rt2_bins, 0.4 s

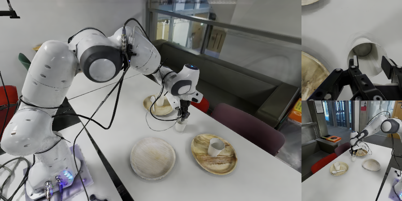R 654 -128 116, 0 0 -100, 38 92 0, 44. Camera 100 -523 765, 48 61 -63, 80 -60 3

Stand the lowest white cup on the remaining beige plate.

0 132 126 114 128 128 128 128
